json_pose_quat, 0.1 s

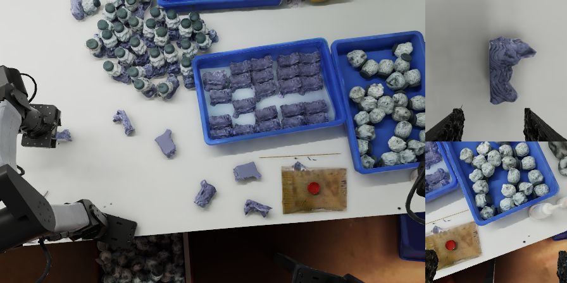R 277 -356 326, 50 0 -87, -2 -100 -2, 94. L 194 473 72, 0 1 -100, 98 21 0, 48. Camera 97 30 952, 20 5 -98, 26 -97 0
{"right": {"position": [0.277, -0.356, 0.326], "rotation": [0.005, -0.966, 0.014, -0.259], "gripper": 0.094}, "left": {"position": [0.194, 0.473, 0.072], "rotation": [0.001, -0.630, -0.777, -0.002], "gripper": 0.048}}

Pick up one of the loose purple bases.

{"left": {"position": [0.203, 0.480, 0.048], "rotation": [-0.002, -0.633, -0.774, -0.019], "gripper": 0.047}}
